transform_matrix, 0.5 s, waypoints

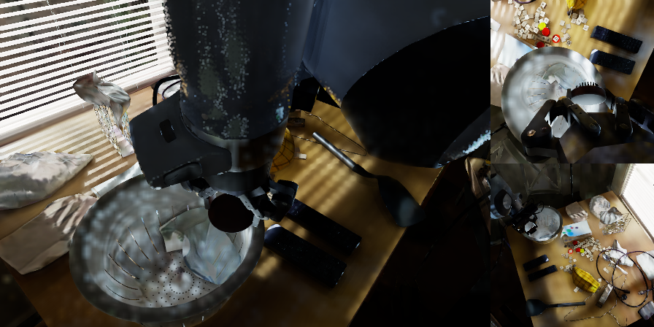R 566 194 197, 11 -28 -95, -99 6 -13, 64. Camera 477 476 529, 19 -74 -65, -97 -26 1
matrix: -0.089 -0.990 0.110 0.566 -0.958 0.055 -0.281 0.194 0.272 -0.131 -0.953 0.197; gripper: 0.064

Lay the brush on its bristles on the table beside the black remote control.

matrix: 0.047 -0.996 0.081 0.399 -0.981 -0.031 0.194 0.192 -0.191 -0.088 -0.978 0.180; gripper: 0.024
